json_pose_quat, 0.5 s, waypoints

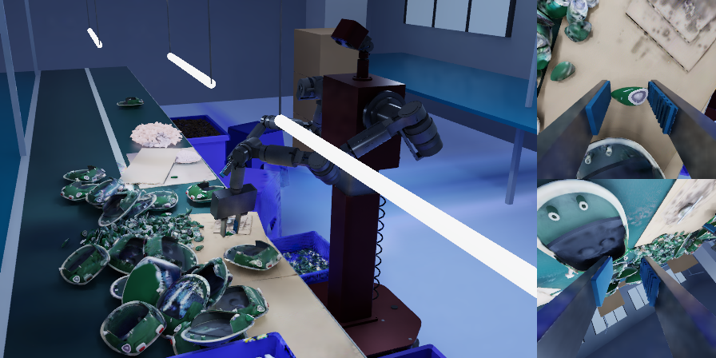R 397 -365 115, 73 39 -56, -12 88 45, 32. L 497 44 56, 7 -26 -96, -97 -24 0, 41. Camera 947 1679 858, -32 -88 -34, -94 34 0
{"right": {"position": [0.397, -0.365, 0.115], "rotation": [0.403, 0.041, 0.883, 0.239], "gripper": 0.032}, "left": {"position": [0.497, 0.044, 0.056], "rotation": [0.083, 0.781, -0.610, 0.108], "gripper": 0.041}}

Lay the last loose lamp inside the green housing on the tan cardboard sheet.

{"right": {"position": [0.397, -0.364, 0.112], "rotation": [0.400, 0.042, 0.883, 0.242]}, "left": {"position": [0.487, 0.166, 0.082], "rotation": [0.079, 0.783, -0.608, 0.101], "gripper": 0.036}}
